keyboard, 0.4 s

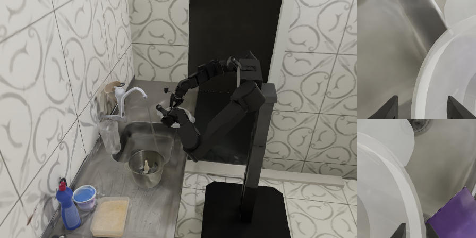R -45 1088 1712, -47 77 -43, -28 33 90, 14. L -75 1082 1556, -32 71 63, 59 -36 72, 36. Camera 1226, 0 56 83, 100 0 0

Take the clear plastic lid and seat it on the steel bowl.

R> x14 L> d1 z2
